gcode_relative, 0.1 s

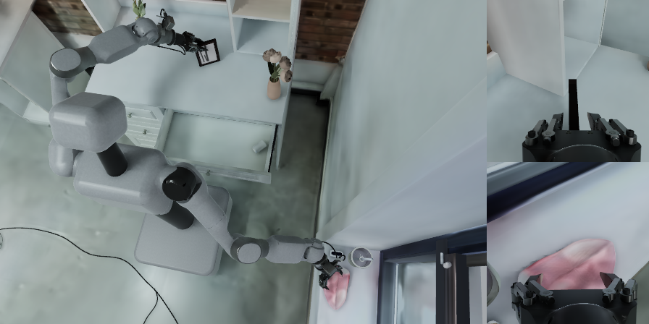R -203 -862 48, -36 -50 -79, -81 59 -1, 87. L 712 -83 490, 35 -66 -67, -88 -47 0, 37. Camera -256 -545 1764, 32 13 -94, 19 -98 -7

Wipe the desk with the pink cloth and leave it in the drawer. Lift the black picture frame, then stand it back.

T1 G91 G1 X-3.0 Y-4.2 Z-5.9 A0.0 B0.0 C0.0 S87.8
T2 G91 G1 X-0.2 Y-0.6 Z0.2 A-0.1 B-0.2 C-0.2 S0.0
